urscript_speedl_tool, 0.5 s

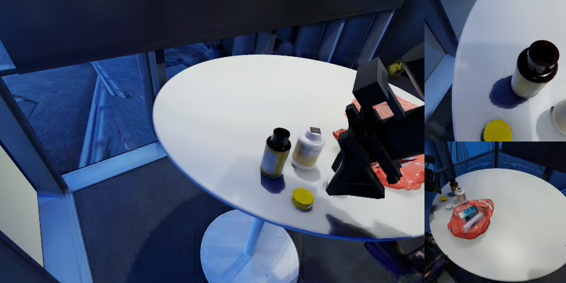R 218 284 256, -59 73 34, 50 0 86, 56. Camera 371, 2 64 77, 100 -4 0

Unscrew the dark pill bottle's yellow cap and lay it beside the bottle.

speedl(in_tool([0.009, -0.002, -0.080, -0.02, -0.02, 0.02]), a=5)
rq_move(61)
